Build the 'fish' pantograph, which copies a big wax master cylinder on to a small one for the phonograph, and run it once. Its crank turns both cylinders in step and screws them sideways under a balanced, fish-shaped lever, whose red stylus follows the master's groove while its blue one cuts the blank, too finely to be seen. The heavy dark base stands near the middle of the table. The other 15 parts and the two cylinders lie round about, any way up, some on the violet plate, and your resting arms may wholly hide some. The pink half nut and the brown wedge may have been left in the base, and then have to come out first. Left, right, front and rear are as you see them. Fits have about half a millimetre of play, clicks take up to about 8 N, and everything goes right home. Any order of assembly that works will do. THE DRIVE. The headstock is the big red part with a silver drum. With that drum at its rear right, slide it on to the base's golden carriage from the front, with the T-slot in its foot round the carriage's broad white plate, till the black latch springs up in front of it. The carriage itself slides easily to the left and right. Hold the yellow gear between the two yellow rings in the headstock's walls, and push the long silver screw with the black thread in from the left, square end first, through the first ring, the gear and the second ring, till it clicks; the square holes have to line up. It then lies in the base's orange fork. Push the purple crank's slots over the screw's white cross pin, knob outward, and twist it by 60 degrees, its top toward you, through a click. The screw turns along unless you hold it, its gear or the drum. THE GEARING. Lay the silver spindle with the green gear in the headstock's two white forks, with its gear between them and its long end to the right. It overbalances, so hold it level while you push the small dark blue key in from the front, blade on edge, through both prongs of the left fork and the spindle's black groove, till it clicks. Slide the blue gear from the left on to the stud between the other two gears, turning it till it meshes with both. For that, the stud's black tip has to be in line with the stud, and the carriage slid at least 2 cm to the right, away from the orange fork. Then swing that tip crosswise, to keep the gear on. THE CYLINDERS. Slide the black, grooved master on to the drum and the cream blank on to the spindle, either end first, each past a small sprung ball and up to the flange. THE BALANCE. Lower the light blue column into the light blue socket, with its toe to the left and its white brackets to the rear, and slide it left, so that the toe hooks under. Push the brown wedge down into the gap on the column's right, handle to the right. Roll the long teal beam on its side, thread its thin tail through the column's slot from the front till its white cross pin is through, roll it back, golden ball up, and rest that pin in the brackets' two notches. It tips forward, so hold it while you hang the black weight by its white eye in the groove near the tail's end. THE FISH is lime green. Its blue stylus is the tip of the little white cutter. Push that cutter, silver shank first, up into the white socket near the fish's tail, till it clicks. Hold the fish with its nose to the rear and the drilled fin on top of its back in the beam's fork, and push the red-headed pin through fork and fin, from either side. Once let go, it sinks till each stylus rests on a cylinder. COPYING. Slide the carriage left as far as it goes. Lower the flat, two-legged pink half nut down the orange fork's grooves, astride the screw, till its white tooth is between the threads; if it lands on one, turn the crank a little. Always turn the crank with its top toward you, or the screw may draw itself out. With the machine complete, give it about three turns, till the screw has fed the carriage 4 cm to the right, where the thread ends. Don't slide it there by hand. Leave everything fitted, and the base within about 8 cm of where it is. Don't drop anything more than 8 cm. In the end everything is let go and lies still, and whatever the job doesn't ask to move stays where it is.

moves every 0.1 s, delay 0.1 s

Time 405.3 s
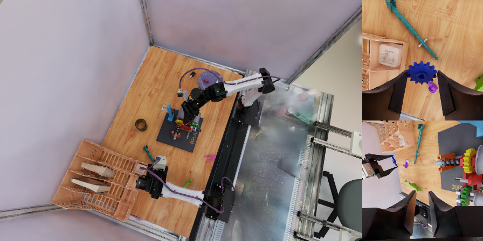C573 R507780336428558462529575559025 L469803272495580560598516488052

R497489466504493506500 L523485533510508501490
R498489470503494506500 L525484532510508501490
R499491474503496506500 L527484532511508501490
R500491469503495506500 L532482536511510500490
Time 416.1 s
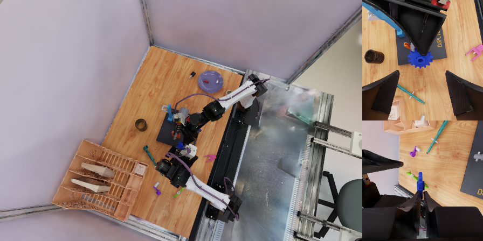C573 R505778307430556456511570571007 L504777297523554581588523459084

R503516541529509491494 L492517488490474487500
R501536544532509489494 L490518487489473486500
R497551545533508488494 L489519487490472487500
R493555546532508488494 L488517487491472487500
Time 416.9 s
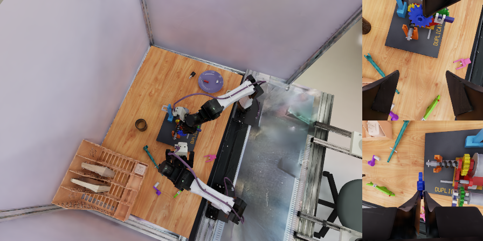C573 R505784324434575491524532592007 L502781294507559581600496494084

R503553528527505492494 L486514490495470489500
R509553517524505492494 L485512490497469489500
R514554509521504493494 L484511491498468489500
R512542503516503494494 L484510491499468489500
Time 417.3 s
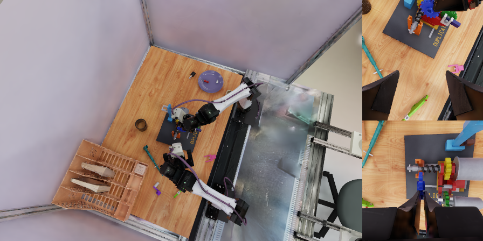C573 R505794330437577508527512595007 L502783292497561579597483516084

R508531505511503496494 L483510492500468489500
R502520509507504498494 L482509493501468489500
R501516510506505498494 L481508493502468490500
R501516509506504498494 L481507494503468490500
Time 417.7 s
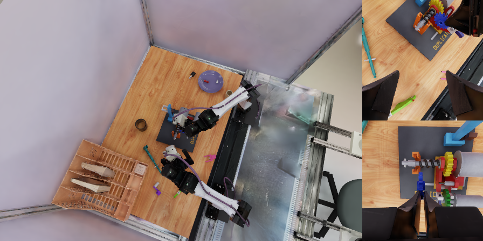C573 R508799329439578513526505596007 L500784291486562578587470539084

R501516508505504498494 L481505494504468491500
R501515508505504498494 L480504495506468491500
R502513506503503498494 L479504495507467491500
R500507503 L478503495508467492500
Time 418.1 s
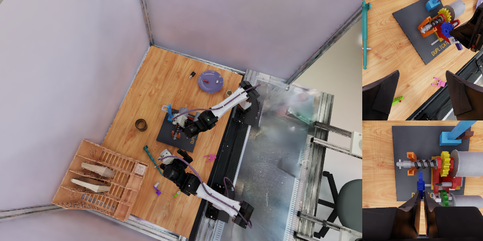C573 R508802331440578517529501596007 L498785291476561575571458556084

L478502495508468492500
L477500495509468493500
L477499495510468493500
R500498499 L476499494511468493500
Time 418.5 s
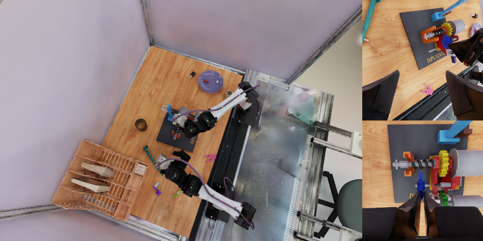C573 R508803332441578519530500595007 L496785291465559573551447568084

L476498494512468493500
L475496494514469494500
L475495494514469494500
L475494493515470495500
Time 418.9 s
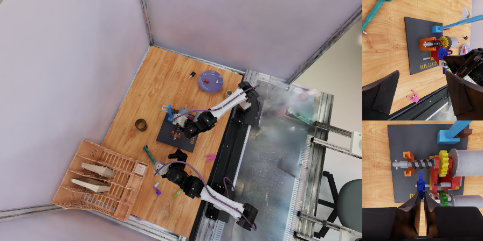C573 R508803332441578519530500595007 L493784290455557569528435571084

L475493493515470495500
L478495493512476498500
L478494493511477498500
L478494492511478499500
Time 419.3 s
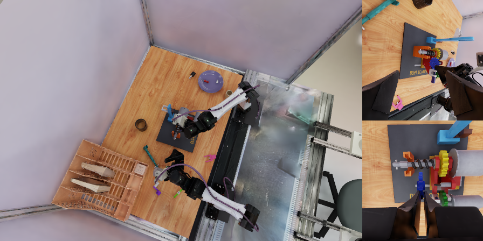C573 R508803332441578519530500595007 L491783290447553566508426566084

L479495491511478499500
L480495491511479500500
L482496492508483501500
L483496493505486503500
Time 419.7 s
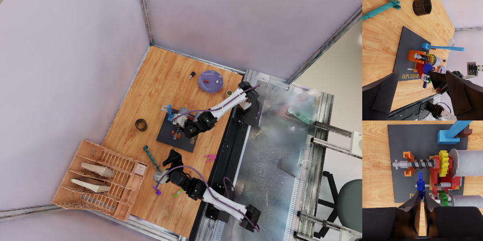C573 R508803332441578519530500595007 L489782289441550563496420560084

L485498493503489504500
L486499493502491505500
L487500493501492505500
L487500493501492505500
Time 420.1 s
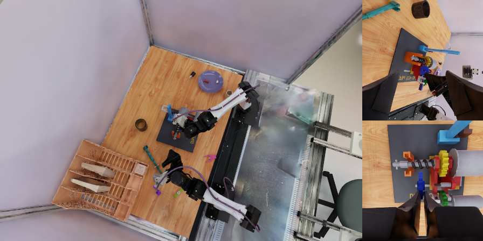C573 R508803332441578519530500595007 L488781289439549562492418557084

L489499494500493504500
L490497496500495504500
L493497497500497503500
L496499499
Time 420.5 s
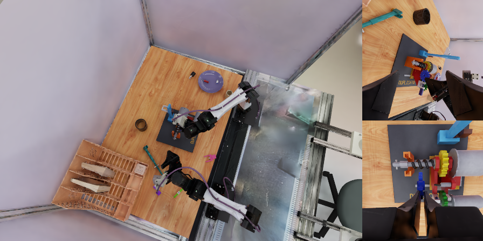C573 R508803332441578519530500595007 L485781288435547559492418556084

L499500499
hold
L502501500
L502501501
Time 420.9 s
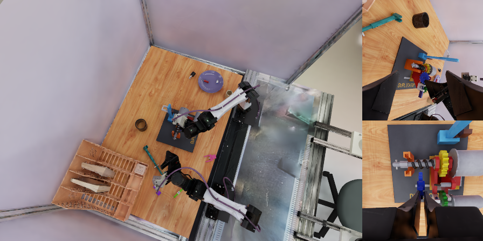C573 R508803332441578519530500595007 L484781288433546558492418556084

L502501501
L502501501
L502501500
L502501501
L502501501
L502501500
R501501502 L502501500
R501502505499500499494 L502501500
R502503508
R503505509499501498494
R503507510
R504509512
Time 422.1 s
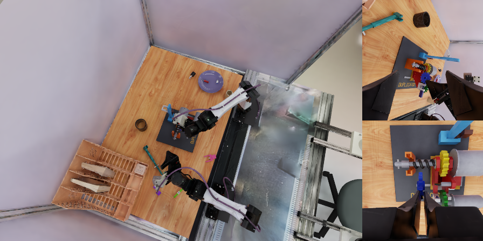C573 R508802332440578517530502595007 L485781287433547558491418556084

R505512512
R505511511
R503509509
R502507507
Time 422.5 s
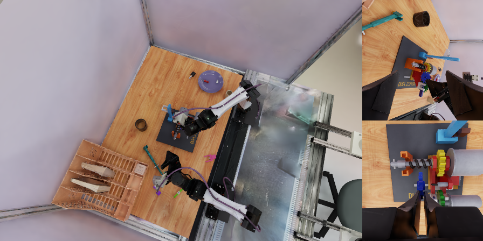C573 R509803333441579518530502595007 L485781288434547559492418556084

R503508506
R503508507
R503508507
R502506506
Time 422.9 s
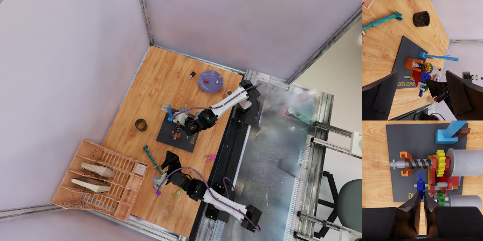C573 R509804334441579518530501595007 L485781288434547559492418556084

R501504503
hold
hold
hold
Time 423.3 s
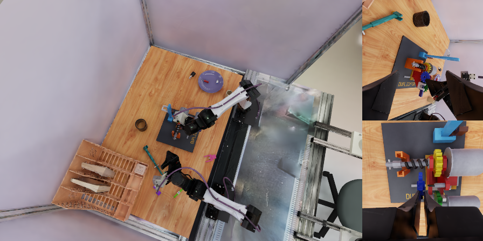C573 R509805335442580518531501595007 L485781288434547559492418556084

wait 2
R501500502
R501500504
R501500506
R501499507
R500499507
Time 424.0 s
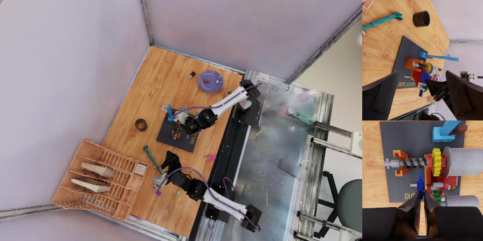C573 R510805336442580518531500595007 L485781288434547559492418556084

R501500506
R501500506
R501500506
R501500506
